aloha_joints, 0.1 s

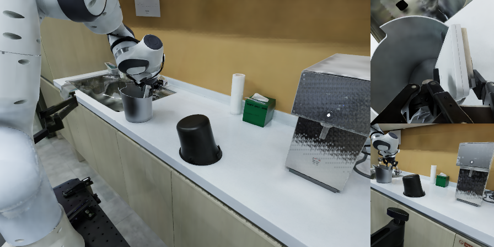R joints -4 18 37 -119 51 162 115, 590 379 164, 26 61 -74, 77 -60 -23, 46. Camera 25 -468 520, 61 63 -48, 71 -70 0
[-0.073, 0.312, 0.640, -2.071, 0.898, 2.824, 2.000, 0.52]

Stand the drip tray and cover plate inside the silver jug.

[-0.087, 0.269, 0.639, -2.089, 0.900, 2.793, 2.012, 0.52]
